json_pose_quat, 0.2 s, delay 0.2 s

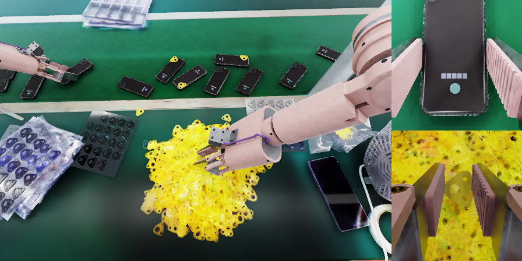R 331 -142 77, 8 52 -85, 96 -25 -6, 20. L 644 268 21, 41 -38 -83, -67 -74 1, 46. Camera 195 -128 497, 44 0 -90, -3 -100 -1
{"right": {"position": [0.331, -0.142, 0.077], "rotation": [0.190, -0.767, -0.580, -0.196], "gripper": 0.020}, "left": {"position": [0.644, 0.268, 0.021], "rotation": [0.109, 0.893, -0.341, 0.272], "gripper": 0.046}}

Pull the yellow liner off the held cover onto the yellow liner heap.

{"right": {"position": [0.331, -0.142, 0.061], "rotation": [0.192, -0.767, -0.580, -0.197], "gripper": 0.016}, "left": {"position": [0.643, 0.268, 0.015], "rotation": [0.111, 0.892, -0.344, 0.272], "gripper": 0.034}}
